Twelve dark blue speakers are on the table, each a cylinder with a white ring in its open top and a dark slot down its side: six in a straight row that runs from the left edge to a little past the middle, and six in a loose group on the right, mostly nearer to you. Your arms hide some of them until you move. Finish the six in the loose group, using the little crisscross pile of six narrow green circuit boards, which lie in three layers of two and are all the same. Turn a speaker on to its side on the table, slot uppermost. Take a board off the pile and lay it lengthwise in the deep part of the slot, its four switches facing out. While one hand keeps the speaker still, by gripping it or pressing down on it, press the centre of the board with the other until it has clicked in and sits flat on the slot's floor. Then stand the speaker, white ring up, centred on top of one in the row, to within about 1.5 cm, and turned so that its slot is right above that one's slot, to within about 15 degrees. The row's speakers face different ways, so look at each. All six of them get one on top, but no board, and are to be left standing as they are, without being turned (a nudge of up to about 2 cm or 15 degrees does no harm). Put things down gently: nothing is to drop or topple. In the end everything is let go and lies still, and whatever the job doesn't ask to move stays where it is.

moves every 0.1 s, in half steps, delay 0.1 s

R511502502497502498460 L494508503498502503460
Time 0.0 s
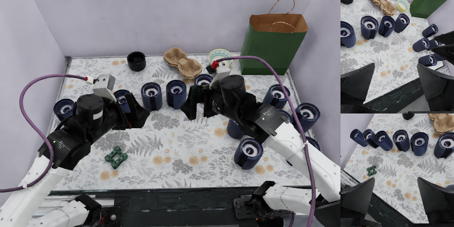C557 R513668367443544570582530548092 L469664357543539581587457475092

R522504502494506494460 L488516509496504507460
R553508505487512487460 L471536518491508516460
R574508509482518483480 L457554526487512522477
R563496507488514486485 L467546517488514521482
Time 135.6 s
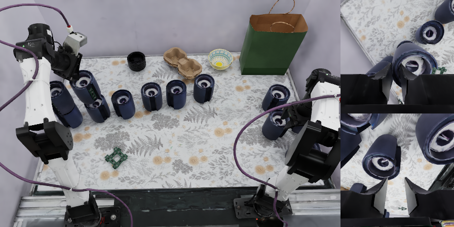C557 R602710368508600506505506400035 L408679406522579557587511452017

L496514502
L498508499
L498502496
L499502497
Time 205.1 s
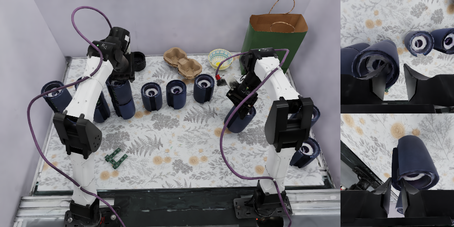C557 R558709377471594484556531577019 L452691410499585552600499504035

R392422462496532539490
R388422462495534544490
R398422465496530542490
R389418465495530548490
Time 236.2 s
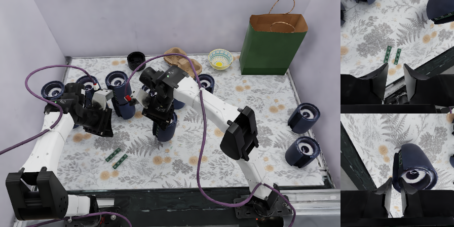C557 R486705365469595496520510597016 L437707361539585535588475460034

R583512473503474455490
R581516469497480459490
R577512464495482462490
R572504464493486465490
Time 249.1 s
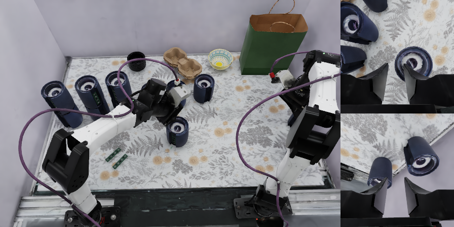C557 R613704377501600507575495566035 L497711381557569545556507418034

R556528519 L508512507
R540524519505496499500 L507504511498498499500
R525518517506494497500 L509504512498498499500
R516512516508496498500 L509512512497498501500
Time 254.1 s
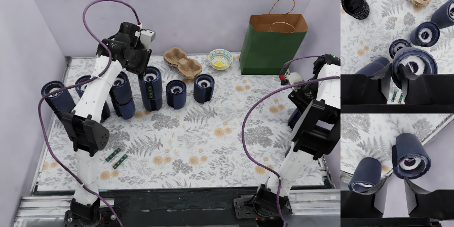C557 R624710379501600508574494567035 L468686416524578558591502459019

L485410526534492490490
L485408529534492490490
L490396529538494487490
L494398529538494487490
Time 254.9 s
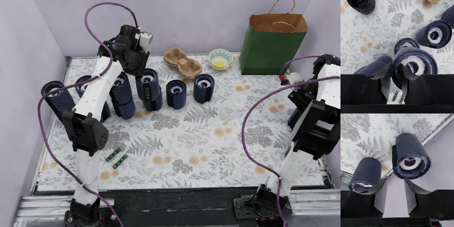C557 R624710379501600508574494567035 L465690417518580558593505464019

L503394523538500487490
L503396523538498487490
L503396523538498487490
L503394523538500487490
L504396521538500487490
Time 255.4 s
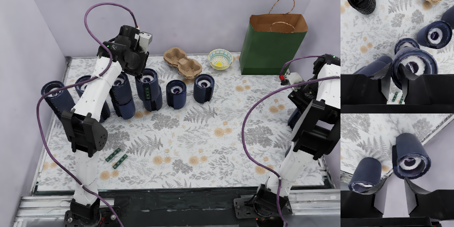C557 R624710379501600508574494567035 L464690417518579559593505464019

L503398518535500488490
L502402513532500489490
L500410507527500490490
L501426505523500493490
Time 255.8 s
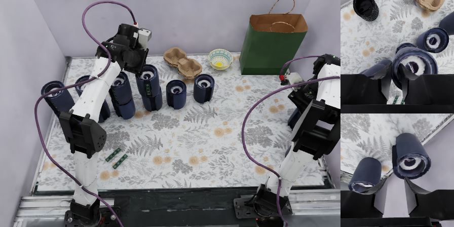C557 R624710379501600508574494567035 L465685419519574564594506465019

L502452504515500495490
L503482506506500497490
L505506508
L505516508
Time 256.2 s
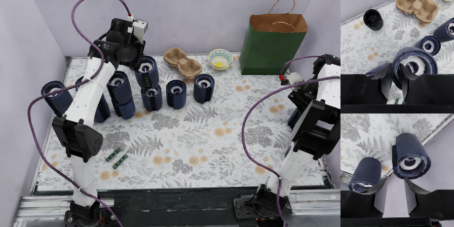C557 R624710379501600508574494567035 L464676419521567571594506466019

L503516506
L503516506
L503514506
L503514506
L503514506
L504514505
L502516504
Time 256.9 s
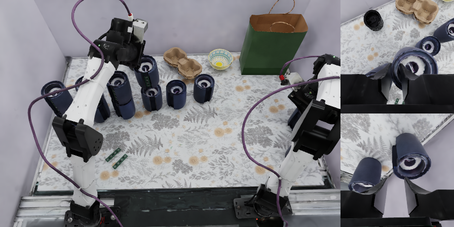C557 R624710379501600508574494567035 L465676419521567571594506466019

L503512502
L502506501
hold
hold
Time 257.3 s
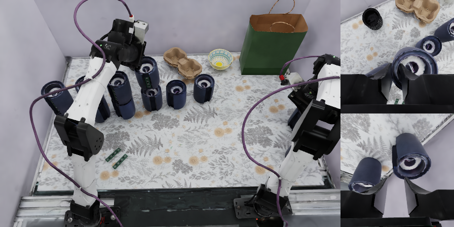C557 R624710379501600508574494567035 L465678420521568570594506466019

hold
R503512499496498502500 L502508501497502501490
R504522500494498503500 L502518504
R504534500490498506500 L503530506494502503490
R503542502487498506500 L504540509491502504490
R503544502487498506500 L506550510489502503490
R503538499488498505500 L506552510488502505490
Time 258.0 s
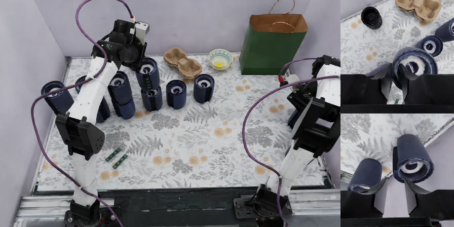C557 R624714379498600504574498567035 L465681421521569569594506466019

R503532499490498506500 L503544506489502503490
R502530501491498504500 L502534504492502502490
R502524501494498503500 L502524501495502501490
R502516501 L501518498495502501490
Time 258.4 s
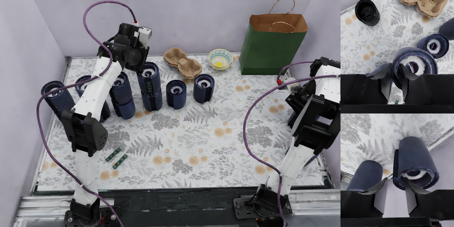C557 R624718379496600500574503567035 L466688423520573565594506466019

R503508502 L501518498
R503506502 L501522498495502501490
R503506502 L501522498495502501490
R503506502 L499520497494502503490
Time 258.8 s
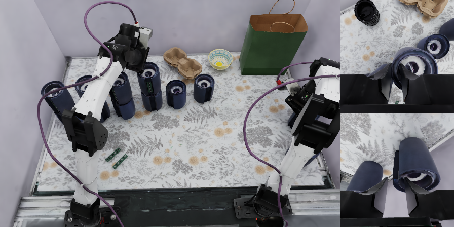C557 R624719379496600499574504567035 L466688423520573565594506466019

R503506502497498501465 L500520496494502503490
R503504502497498501465 L499518495494502503490
R502500501500500500479 L500512493
R499502497499500502483 L500510493
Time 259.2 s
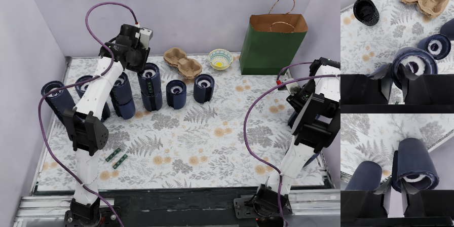C557 R624719380496600498574504567018 L466690424519574565594506466019

R499502497499500502482 L498508492
R499502497499500502482 L498508492
L500508493495502501517
L500508493495502501517
L500508493495502501516
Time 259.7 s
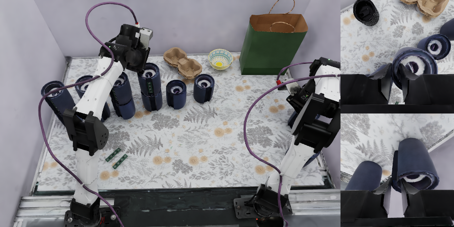C557 R624719380496600498574504567018 L467688425521572566594505465026

L491538483487500506500
L487558474479498508500
L487556474481498509500
L489536480486498508500
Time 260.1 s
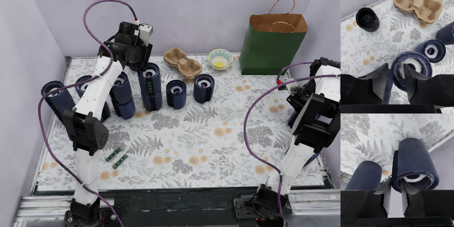C557 R624719380496600499574504567018 L467687425522571567593504465034

R499488497 L490518485491498507500
R499472497 L492506490495498504500
R498452499 L493492491499500502500
R498432496501500498490 L493478489502500501500
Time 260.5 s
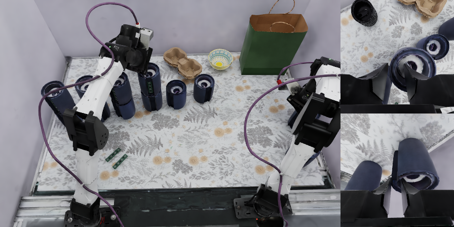C557 R624719380494600497574506567018 L467690424521574564593504465034

R489416496506504497490 L492462486504500500500
R480400495513506498490 L491446483508500498500
R458396496517512498490 L493434484513500498500
R437394497522518499490 L494424487516500496500
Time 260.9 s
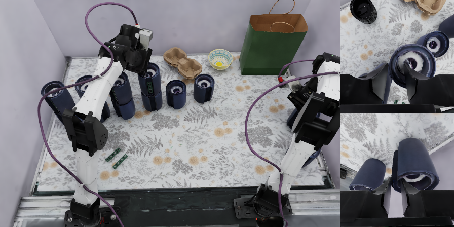C557 R622716379489599495574511567018 L466689422521575563593504465034

R444404497521518496490 L495432492516500496500
R426404496521518501490 L497436489513500498500
R412408492520518505490 L499438486507502500500
R412418488517518507490 L500442484506502501500
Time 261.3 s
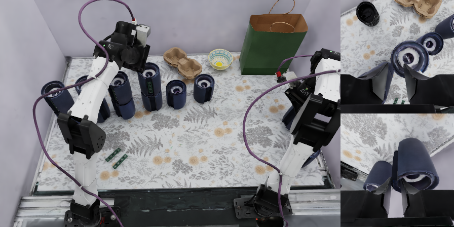C557 R614710380485599498578513561018 L465681419522572566593504465034

R401424483515518514490 L505450468503504502500
R396430480513518517490 L505486452494508506500
R389434479513520522490 L502500434489510510500
R411438482511516516490 L506486443495510509500
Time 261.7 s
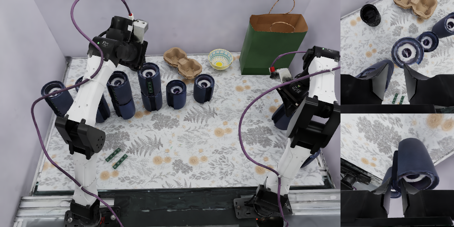C557 R604707379478598500581518557018 L465676415522572566593505464034

R406438482512514519490 L507474441501510505500
R402440482513514522490 L506478443503510506500
R389442479513514526490 L501496436500510507500
R403444483514512524490 L504492458503510506500
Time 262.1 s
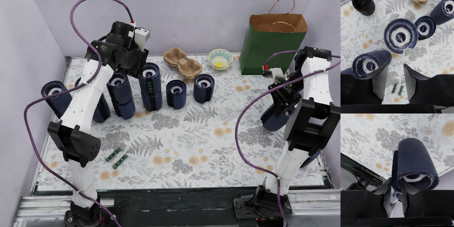C557 R591705377469595499581527551018 L465676403522577560591506460034

R400444488514512527490 L503496463506510506500
R397446490515512530490 L504500465508512507500
R385448486513512533490 L501516452502512508500
R398446488513508529490 L505502468506512506500
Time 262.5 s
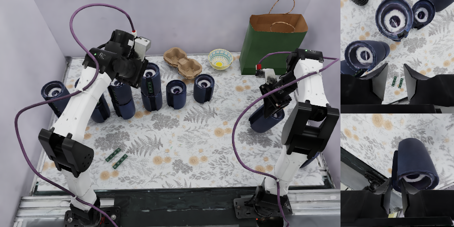C557 R581704376461592499581534548018 L464678395522579557590507456034

R393444488515508534490 L503502472509512505500
R389444491515510537490 L499512469508512507500
R380446487513512540490 L496528456504514509500
R393444488514510536490 L499516469506512506500
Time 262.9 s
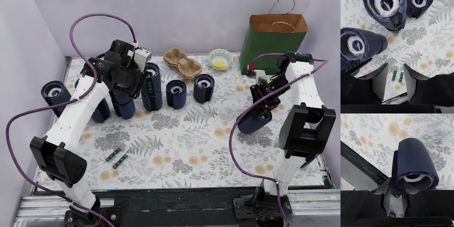C557 R570704374452588499578543546018 L462682386521582554587509452034

R388440490513508540490 L496518475506512506500
R387438491513510545490 L492526474506512506500
R374440489513510549490 L486544464502514508500
R389438491513508545490 L492534474503512506500
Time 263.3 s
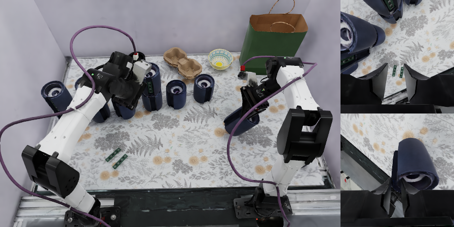C557 R559704373444583500575550543018 L460687378521584550585511448034

R387434491514508548490 L491532481503514506500
R385430495514508550490 L488540481503514506500
R376430494514508555490 L480558472498516508500
R390428493513504549490 L484544479499512506500
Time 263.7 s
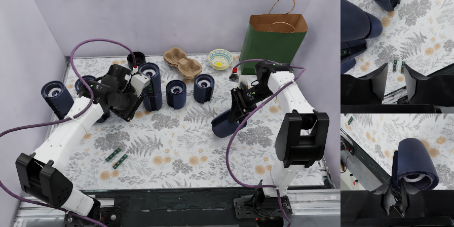C557 R548705372436577501571558540018 L456695371519587546581513443034

R394422495513504552490 L483542485500512504500
R402420498513504552490 L478546490501512503500
R398422496515504553490 L467564481497512505500
R408418495517500550490 L477548489498510503500
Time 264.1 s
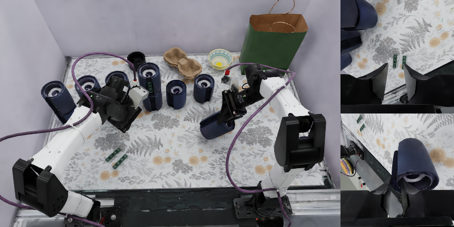C557 R538706371430571502567565536018 L452703365517589542578514440034

R409412493516498551490 L479548492496512502500
R411408497518498552490 L478552494496512500500
R410410496519498555490 L467568485492512502500
R420408494519494551490 L476554490495510501500
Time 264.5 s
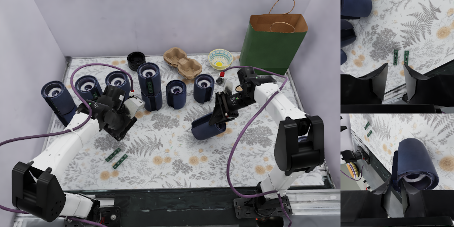C557 R529708370425566504563570533018 L445714360514593535576513437034

R419404492519492551490 L478552494493510500500
R421400495521492552490 L480554498494510499500
R421402493522492553490 L476562493492510498500
R427400490522490550490 L481556493491510499500
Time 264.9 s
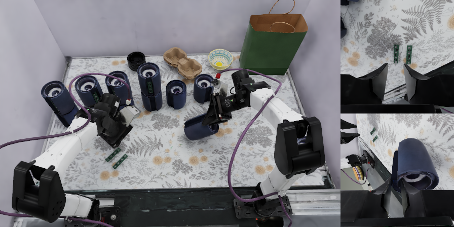C557 R524709371422562506561574530018 L440721358513594531575511435034

R429396491522488550490 L489550498492510498500
R432392493524486549490 L495544504495508497500
R435392492526486550490 L496548502492506498500
R437392488527484548490 L496546500490506497500
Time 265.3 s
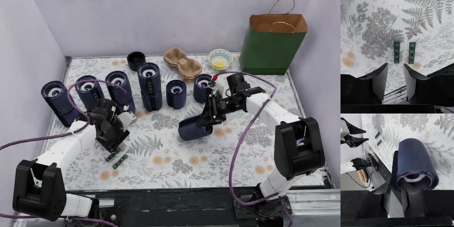C557 R519709371419558508558577527018 L437726356512595528574510433034

R443390487525482547490 L498540503492506498500
R447388487526482546490 L500534504493504496500
R447388487529482545490 L502532501493504496500
R448390486527480544490 L502534501493504496500
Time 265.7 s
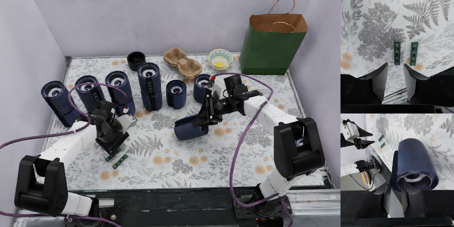C557 R515709371417555509555579525018 L436730356512596526574509433034

R447392483527480544490 L503536499492504498500
R449390484527480544490 L504534500492504498500
R456390484528480542490 L504528500493504496500
R461390484529480541490 L504522500495504497500
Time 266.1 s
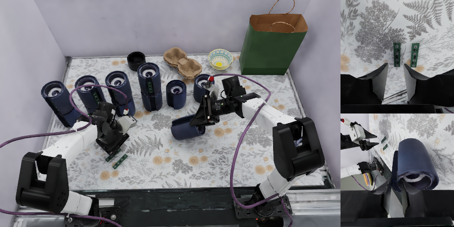C557 R513710371415552510553581524018 L435733355512596524574508433034

R465390484530478539490 L504518500495504497500
R466390482530478539490 L504516500495502497500
R466390482532478537490 L504516500495502497500
R466390482532478537490 L504516500495502497500
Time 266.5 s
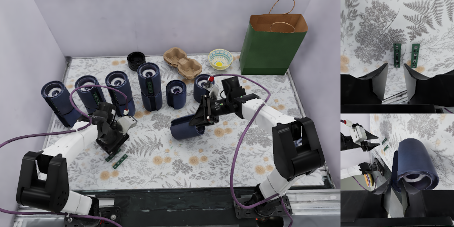C557 R512709371415552511553582524018 L435733356512596524573507433034

R469394482530478536490 L504514500495502497500
R472408484527478532490 L503510499
R480430491521482527490 L503504499
R486454496516486521490
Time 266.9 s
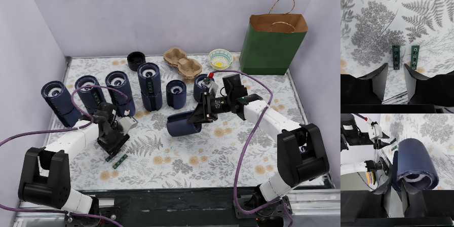C557 R510700369410543510544584532018 L436735356514597522573505432034

R489474503511490513490
R492484505509494508490
R497492505507496504490
R499496506
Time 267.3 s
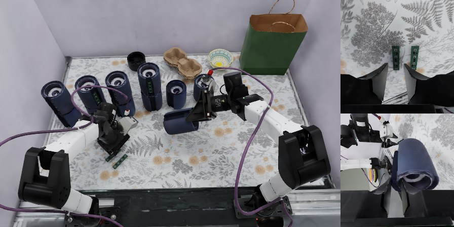C557 R508696369407536507536585538018 L436735356514597522573505432034

R499500506
R500502507
R500502507
R500502507
R500502507
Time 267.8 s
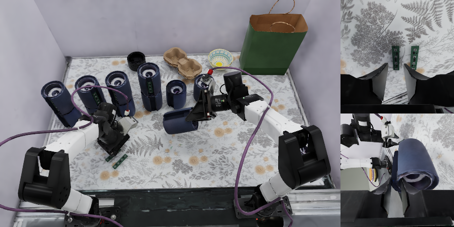C557 R508696369407535507535585539018 L436735356514597522573505432034

R500502507
R501502505
R500502504
R500500504
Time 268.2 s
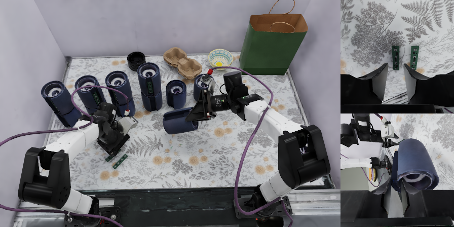C557 R508696369407535507535585539018 L436735356514597522573505432034

hold
hold
hold
R502504501
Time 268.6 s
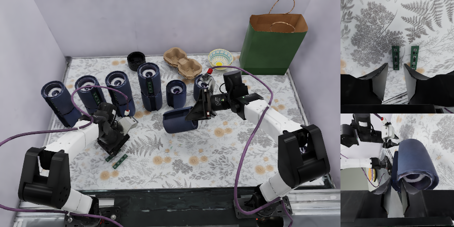C557 R508695369407535507535585539018 L436735356514597522573505432034

R502504501
R502504501
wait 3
L498506499497500501500
L497510498492498502500
L497518498489496503500
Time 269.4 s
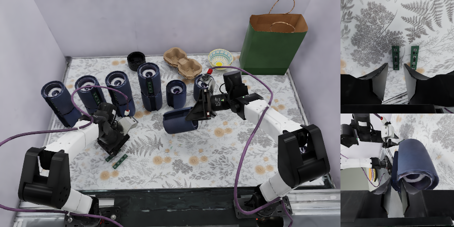C557 R508696369407535507535585539018 L436736355514597521573504432034

L497524498487494502500
L496520502492494502500
L499514506
L498512511
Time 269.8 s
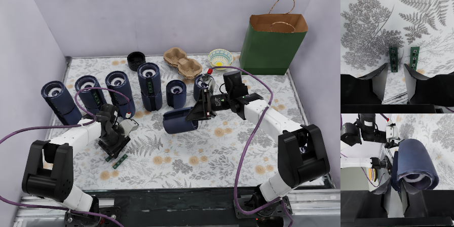C557 R508696369407535507535585539018 L436739354513598515573501432034

L498514511
L499512509
L499510506
L498504508
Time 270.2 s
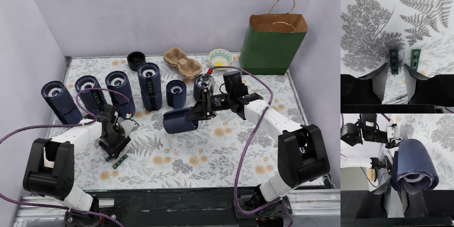C557 R508696369407536507536585539018 L436741354513598515573501432034

L498504508
L499504506
L499504506
L497502505502496501465
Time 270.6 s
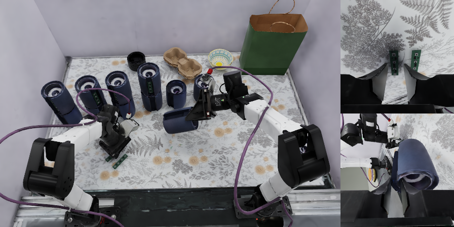C557 R508696369407536507536585539018 L436741355513598515573501432034

L498500503502498501465
L496500502502498501479
L497500501500500500485
L497500501500500500485
